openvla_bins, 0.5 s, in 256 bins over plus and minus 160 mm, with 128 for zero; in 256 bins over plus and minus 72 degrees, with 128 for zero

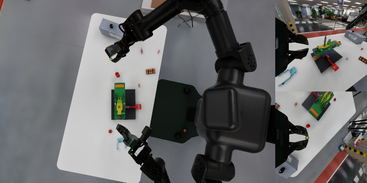R -165 -211 1030, -53 24 81, -55 -83 -10, 19. L -114 215 1007, -56 -45 70, 57 39 72, 18. Camera 1193, 1 -11 -99

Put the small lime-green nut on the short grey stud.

134 165 109 135 126 107 0 128 128 128 128 128 128 46
